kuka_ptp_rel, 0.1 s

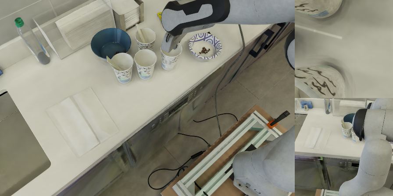R joints -5 13 -5 -123 11 132 12, 547 -77 96, -4 13 -99, 26 -96 -14, 2. Camera 173 396 780, 34 -29 -89, -64 -77 1

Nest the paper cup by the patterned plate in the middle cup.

PTP_REL {A1 0.01, A2 -0.14, A3 -0.01, A4 0.06, A5 -0.03, A6 -0.19, A7 0.05}
GRIP(3.5)
